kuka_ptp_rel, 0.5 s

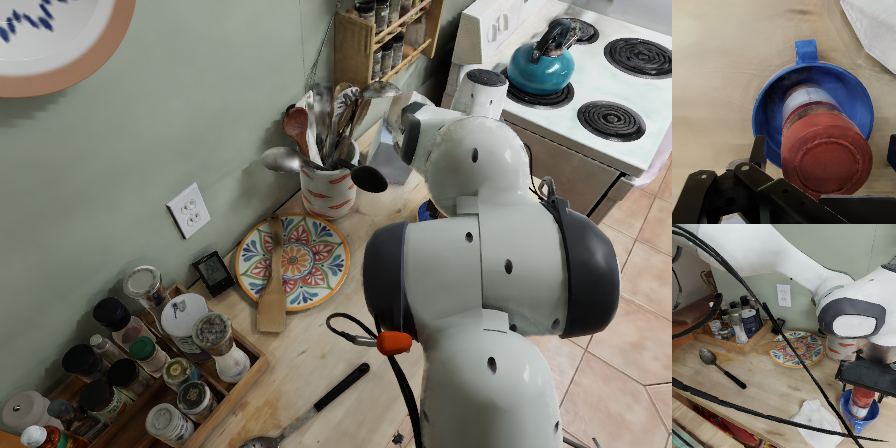R joints -39 37 -22 -92 18 126 -73, 374 -579 93, 0 0 -100, -6 100 0, 88. Camera 149 54 866, 39 -44 -81, -75 -66 0

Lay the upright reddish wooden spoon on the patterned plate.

PTP_REL {A1 -0.07, A2 0.00, A3 0.05, A4 -0.03, A5 -0.02, A6 0.04, A7 -0.04}
GRIP(87.8)
